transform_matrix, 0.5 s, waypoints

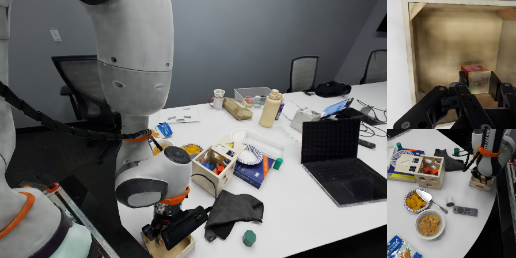R 199 -146 42, -23 6 -97, -93 26 24, 33. Camera 78 -348 644, 67 45 -59, 58 -82 2
matrix: -0.270 -0.934 -0.235 0.199 -0.963 0.262 0.063 -0.146 0.003 0.243 -0.970 0.042; gripper: 0.033

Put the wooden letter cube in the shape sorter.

matrix: -0.222 -0.946 -0.236 0.309 -0.975 0.215 0.057 -0.158 -0.003 0.243 -0.970 0.181; gripper: 0.000
